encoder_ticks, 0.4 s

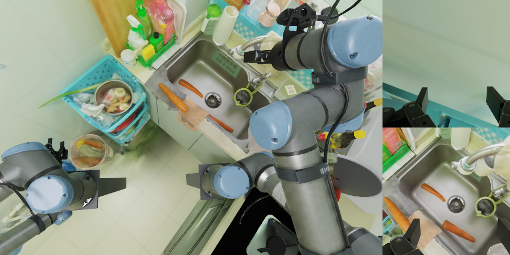R joints -72 -53 -112 -77 82 15, 370 -361 1271, 49 2 -87, 1 -100 -2, 88. L joints 39 -179 -137 -34 36 60, 263 531 625, 99 6 -11, 8 35 93, 71. Camera 34 -57 1748, 25 -15 -96, -6 -99 14
1230,1448,773,1177,2986,2220,88,2496,13,490,1664,2461,2732,71

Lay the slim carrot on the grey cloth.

1235,1414,776,1183,2987,2270,88,2496,13,490,1665,2460,2732,70
